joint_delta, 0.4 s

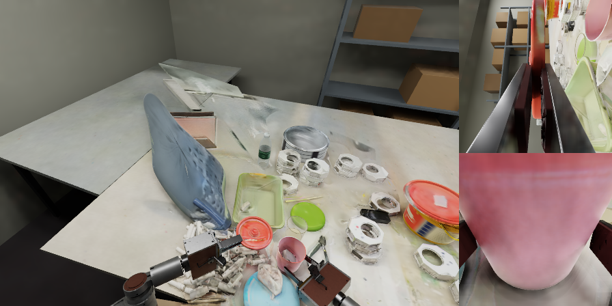R joints 82 -83 -87 -72 104 40 -111, 428 -244 40, 78 57 -26, 60 -80 0, 83. L joints -86 -82 143 -93 61 -13 27, 419 -29 208, 43 -90 -1, -1 1 -100, 5. Torso joints 112. Base. Camera 57 -1 838, 78 0 -62, 1 -100 1

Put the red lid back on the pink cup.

R482521492423454486600459 L491475525516509525498495 B500500501
